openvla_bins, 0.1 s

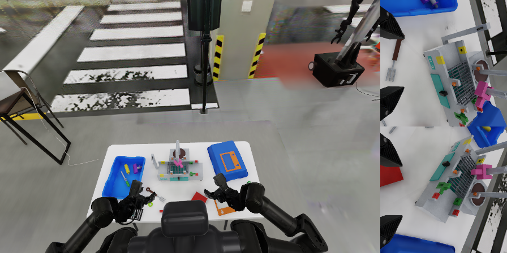R 122 359 1094, -38 4 92, 81 -48 35, 71. L -246 383 1087, 24 -2 97, 93 28 -22, 71. Camera 1304, -2 -64 -77

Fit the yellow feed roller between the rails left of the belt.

128 128 128 128 128 128 172 122 127 136 128 124 124 171
